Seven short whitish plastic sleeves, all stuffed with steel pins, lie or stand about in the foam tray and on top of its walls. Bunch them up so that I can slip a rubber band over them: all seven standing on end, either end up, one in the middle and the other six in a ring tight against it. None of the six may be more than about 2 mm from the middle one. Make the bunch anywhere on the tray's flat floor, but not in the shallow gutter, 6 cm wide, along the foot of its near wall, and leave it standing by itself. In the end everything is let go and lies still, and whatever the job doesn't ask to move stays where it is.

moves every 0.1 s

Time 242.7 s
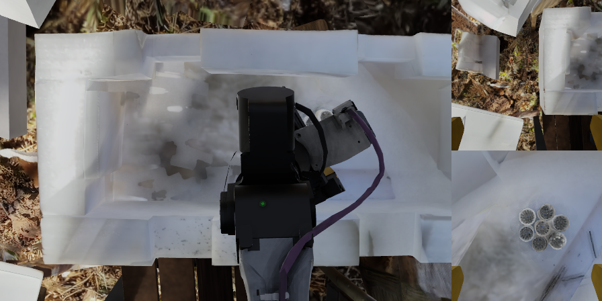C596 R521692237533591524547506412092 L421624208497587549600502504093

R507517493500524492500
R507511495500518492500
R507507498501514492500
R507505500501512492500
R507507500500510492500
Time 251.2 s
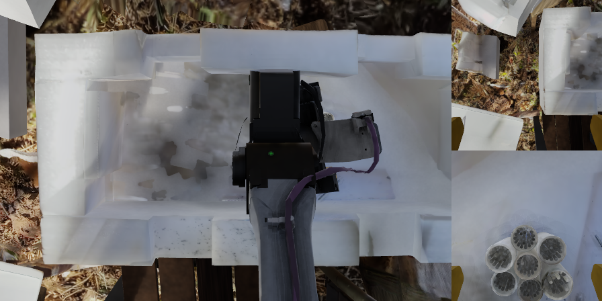C596 R528706237543590511520502402092 L421624208497587549600502504093

R483461496
R483462496
R484462496
R489471497
R493480496
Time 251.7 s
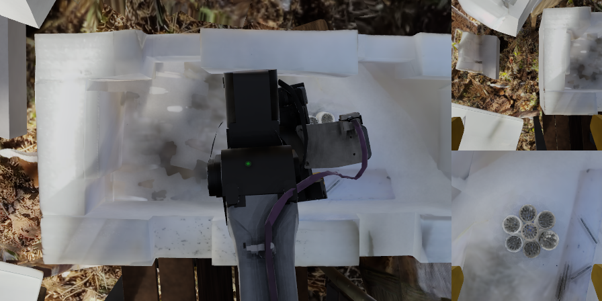C596 R523695236543590511520502402092 L421624208497587549600502504093

R497488496
R498490498
R498490500503501498500
R498490501503501498500
R498491502503501499500
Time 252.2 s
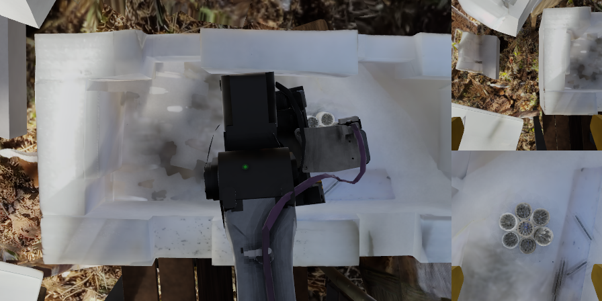C596 R522694235543590510519502402092 L421624208497587549600502504093

R500493501
R501496501
hold
hold
hold
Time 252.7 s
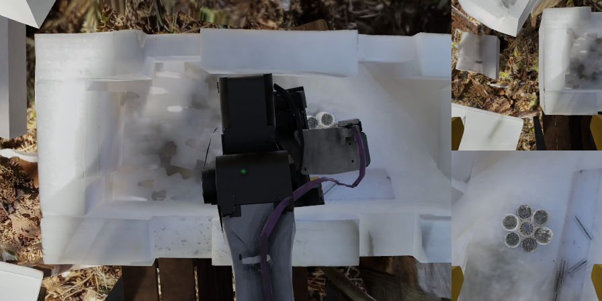C596 R522693236544589511518503402092 L421624208497587549600502504093

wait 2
R503504501500496501500
R505507502500492501500
R507510502499489502500
R506512502500486503500
R507513504500486504500
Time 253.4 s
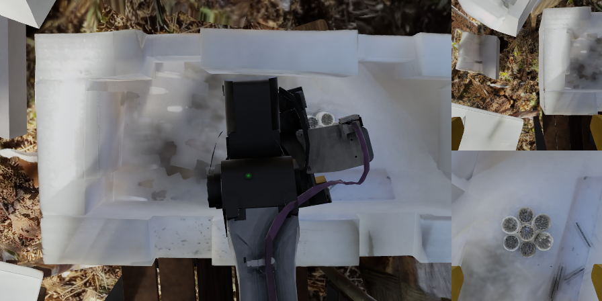C596 R523694235543589513527501404092 L421624208497587549600502504093

R506513505500485505500
R504513507501484505500
R503514506501484506500
R503514506501484506500
R503513507501484506500
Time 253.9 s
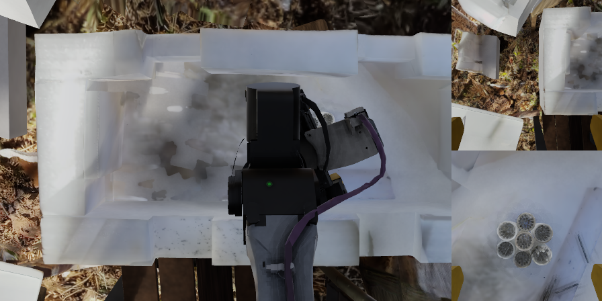C596 R526697235538591517541499409092 L421624208497587549600502504093

R503514508502484506500
R502514507502484505500
R502516507502486505500
R501517507502488505500
R501518507502491504500
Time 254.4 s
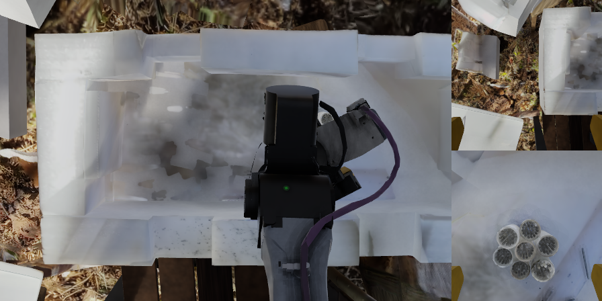C596 R527701236533592520553500415092 L421624208497587549600502504093

R500522505502493504500
R500525503501494504500
R500529501501495504500
R500531500500496504500
R500534499499497504500
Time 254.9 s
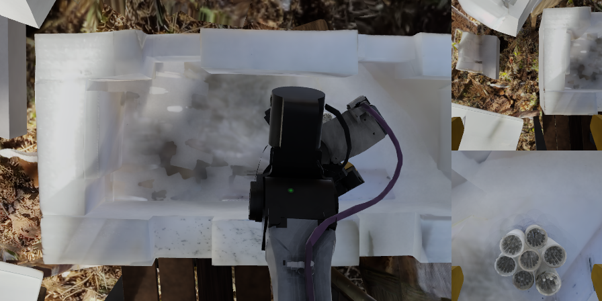C596 R528703237532592524556502417092 L421624208497587549600502504093

R500535499499497504500
R500534498499497503500
R500529498499497503500
R499528498499497503500
R500527499500497503500
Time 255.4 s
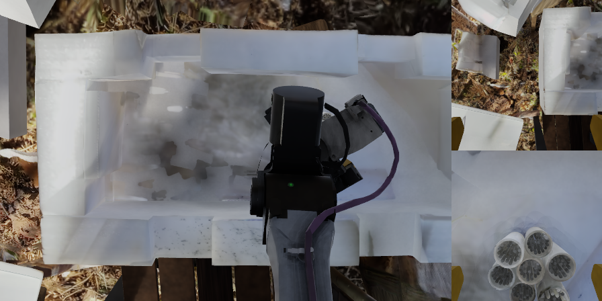C596 R528708238532592524557502418092 L421624208497587549600502504093

R500529497499498503500
R500530496499498504500
R500530496499498504500
R500527496499498504500
R499524497499497503500
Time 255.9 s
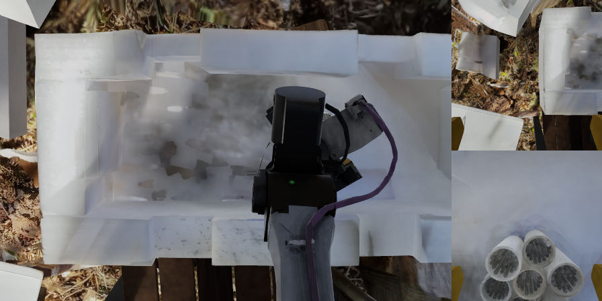C596 R529711238532592524557502418092 L421624208497587549600502504093

R498522497499497503500
R498521496498497503500
R498521495498498504500
R498522495498498504500
R499518495498498503500
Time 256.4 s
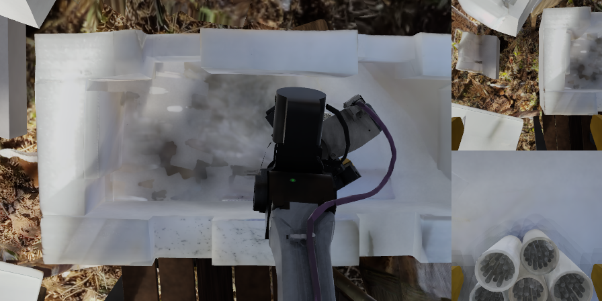C596 R529715236530592523558502418092 L421624208497587549600502504093

R499510498
R499502503
R500499504
hold
hold
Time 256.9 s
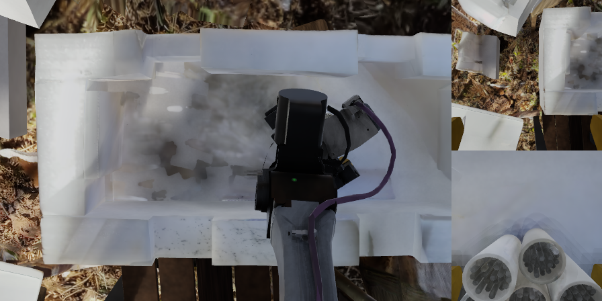C596 R528716237528593524559503419092 L421624208497587549600502504093

hold
hold
R500500499500500500466
R500500499500500500466
R500500499500500500482
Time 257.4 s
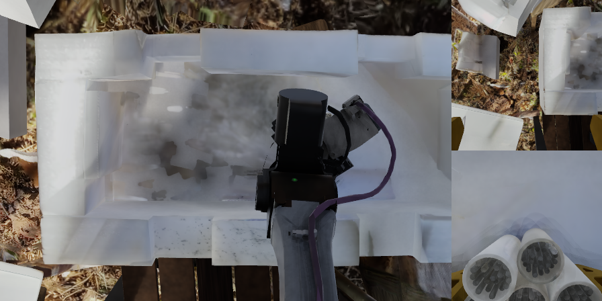C596 R528716237528593524559503419060 L421624208497587549600502504093

hold
hold
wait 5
R500500499499500500534
R500499499499500500534
R500499500500500500518
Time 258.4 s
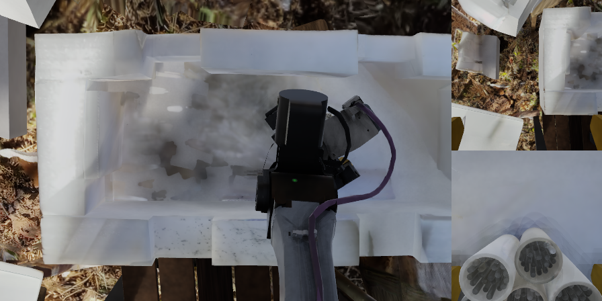C596 R528717237528593524559503419092 L421624208497587549600502504093

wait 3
R499494500
R498490500
R497484499
R496479500
R495472501
R495467502
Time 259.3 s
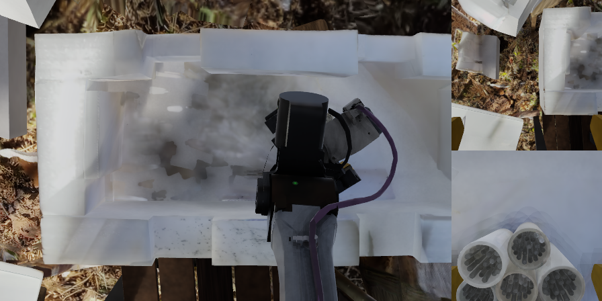C596 R528714235528593522559502419092 L421624208497587549600502504093

R495465503
R494464503
R493462503
R493460504
R493458505503501499500
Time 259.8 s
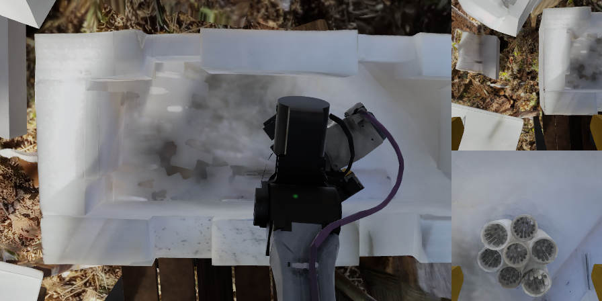C596 R527705234528593522559501420092 L421624208497587549600502504093

R493458504503501499500
R493460503503501499500
R494462502
R496470502502502499500
R497477503503502499500
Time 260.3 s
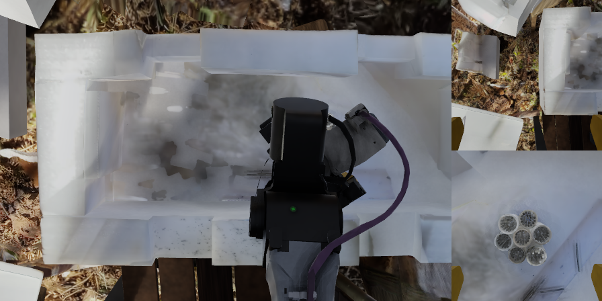C596 R526697233528593522560501420092 L421624208497587549600502504093

R498483504503502499500
R498484504503502499500
R498484505503502499500
R498484506504502499500
R498485506504501499500
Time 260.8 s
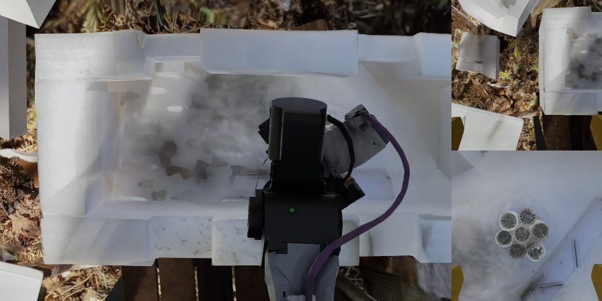C596 R525695233528594522559501419092 L421624208497587549600502504093

R499488505503501499500
R501494502
hold
R501502499
R501502499
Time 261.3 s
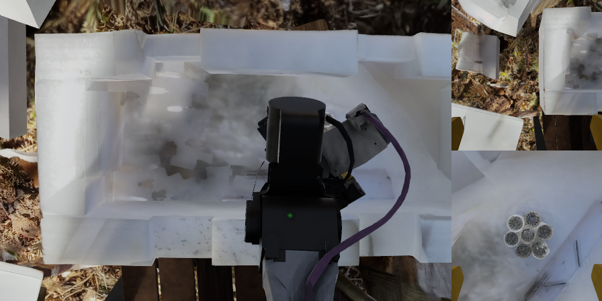C596 R525692235528593524558503419092 L421624208497587549600502504093

hold
hold
hold
hold
hold
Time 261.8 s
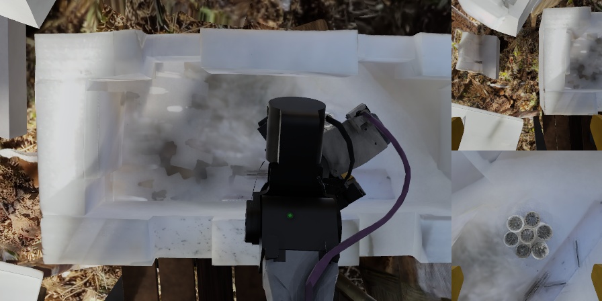C596 R525692235529593524558503419092 L421624208497587549600502504093

hold
hold
hold
hold
hold
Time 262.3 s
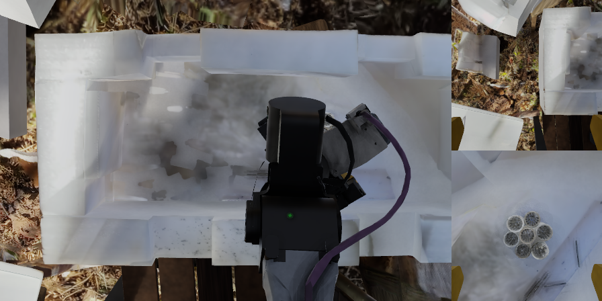C596 R525692235529593524558503419092 L421624208497587549600502504093

hold
hold
hold
hold
hold
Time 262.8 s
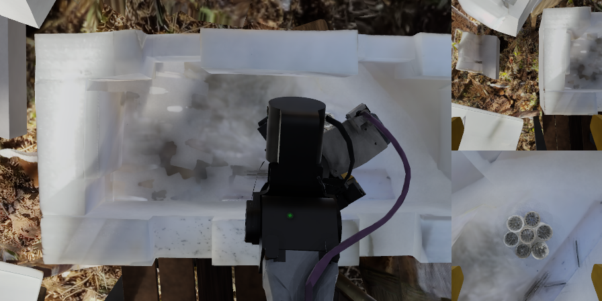C596 R525692235529593524558503419092 L421624208497587549600502504093

done
